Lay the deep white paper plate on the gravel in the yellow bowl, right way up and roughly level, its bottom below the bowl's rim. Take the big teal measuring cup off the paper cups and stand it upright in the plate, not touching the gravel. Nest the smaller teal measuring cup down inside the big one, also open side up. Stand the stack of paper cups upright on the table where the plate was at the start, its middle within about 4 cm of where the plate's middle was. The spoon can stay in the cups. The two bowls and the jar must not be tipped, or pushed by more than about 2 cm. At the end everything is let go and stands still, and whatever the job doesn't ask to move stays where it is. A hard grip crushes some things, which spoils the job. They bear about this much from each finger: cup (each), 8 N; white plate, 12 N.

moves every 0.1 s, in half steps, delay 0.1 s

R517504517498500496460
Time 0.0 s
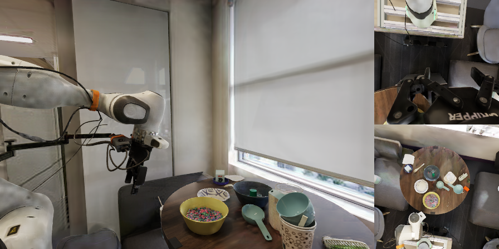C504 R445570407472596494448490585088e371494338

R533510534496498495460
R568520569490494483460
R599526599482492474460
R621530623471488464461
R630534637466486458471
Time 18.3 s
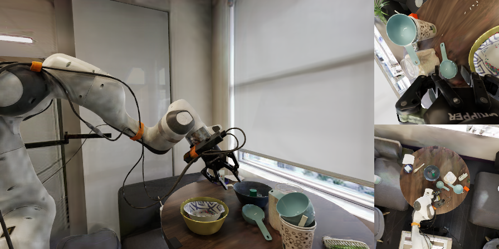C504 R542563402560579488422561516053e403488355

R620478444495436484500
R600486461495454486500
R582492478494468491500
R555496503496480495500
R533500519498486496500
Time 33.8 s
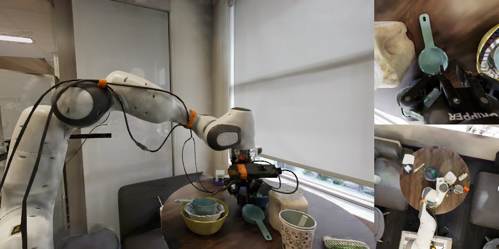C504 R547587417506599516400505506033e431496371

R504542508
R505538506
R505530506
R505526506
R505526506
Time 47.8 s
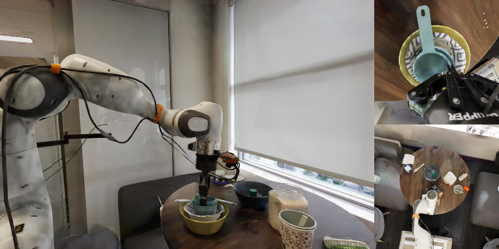C504 R510582405490599493481491402005e411489358

R499498492500500500523
R497498490500500500513
R497498490
R496498495
R497498498
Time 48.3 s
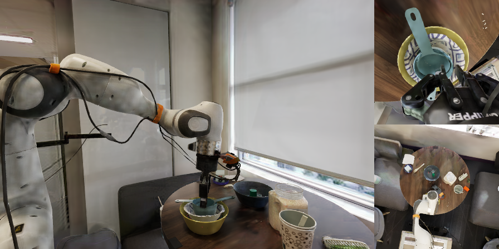C504 R510582404490599493481491402028e411489358

R496498502
hold
hold
hold
hold
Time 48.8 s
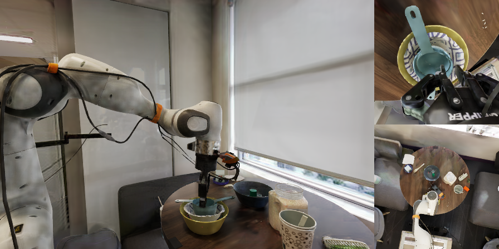C504 R509581404491599493482491402028e410488357

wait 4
R502484501
R504468501
R506448502
R506432502
R515436496497500490540
R525448489495500479540
R555478468491502464540
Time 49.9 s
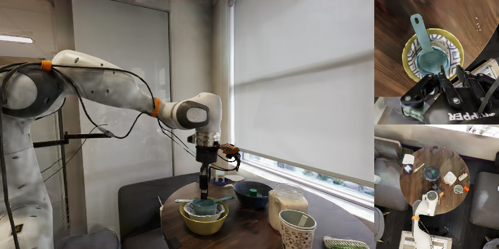C504 R511573403494600493482492402036e408488356

R586506453492504450540
R607532437491504431537
R615546427490502419528
R612552423492502413518
R599546431494502416508
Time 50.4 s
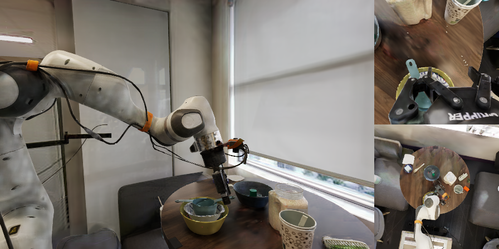C504 R535575391541590483478492403088e404488353

R564538453499500440500
R561534460502500450500
R552524476505500466500
R566524474503502465500
R562526476503502472500
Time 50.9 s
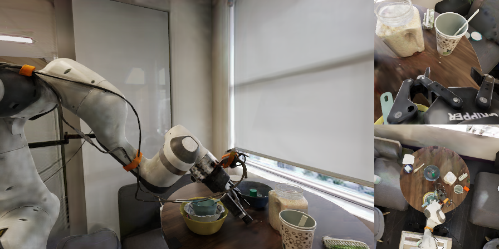C504 R546580381570569481478496403087e406488353

R566524477502502477500
R570520479504504481500
R560512489504504488500
R547506500505502494500
R535502506505502496500
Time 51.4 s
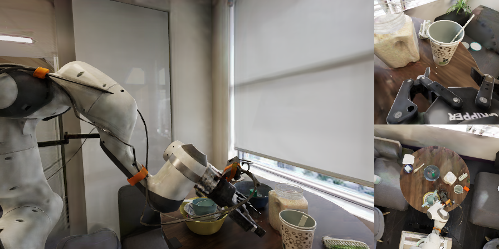C504 R552584376577561480477497403087e412489355

R528500506505502496500
R524500505
R522500504
R519502504
R514502501
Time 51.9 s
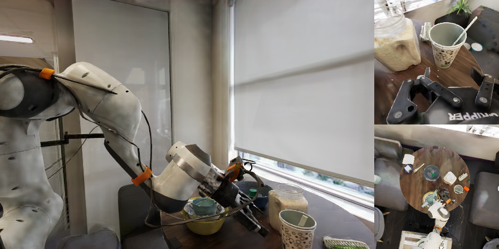C504 R555584377578560481477499403087e414489356

R508502499
hold
hold
R497498498
R496498499
